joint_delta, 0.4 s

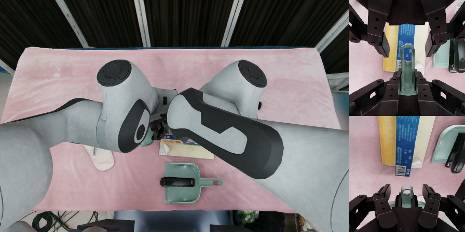R joints 57 -10 -33 -151 34 147 38, 387 -16 178, -3 42 -91, -100 -6 0, 56. L joints -44 -9 18 -152 -17 149 31, 384 32 166, 1 -23 -97, -100 -4 0, 18. Camera 158 -19 834, 37 3 -93, 5 -100 -1

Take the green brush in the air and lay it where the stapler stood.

R500500500500500500500447 L496503501505485499505482
